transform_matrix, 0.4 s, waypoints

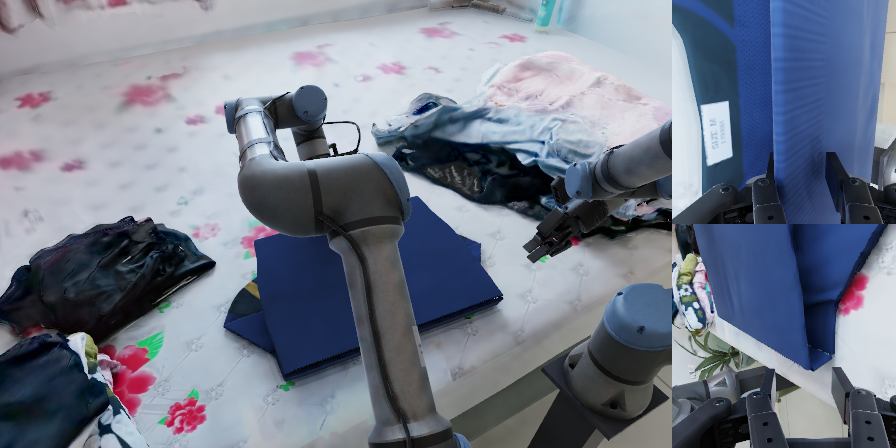R 269 -349 110, 6 86 -51, -3 -51 -86, 43. L 555 -18 93, -74 7 -67, -66 6 75, 35. Camera -208 392 866, 66 -36 -66, -47 -88 0
right matrix: 0.998 -0.033 0.056 0.269 -0.065 -0.510 0.858 -0.349 0.000 -0.859 -0.511 0.110; gripper: 0.043
left matrix: -0.091 -0.663 -0.743 0.555 -0.996 0.060 0.068 -0.018 0.000 0.747 -0.665 0.093; gripper: 0.035

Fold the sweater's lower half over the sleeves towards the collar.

right matrix: 0.998 -0.032 0.056 0.269 -0.065 -0.510 0.858 -0.349 0.001 -0.860 -0.511 0.110; gripper: 0.042
left matrix: -0.090 -0.668 -0.739 0.558 -0.996 0.057 0.070 -0.018 -0.004 0.742 -0.670 0.064
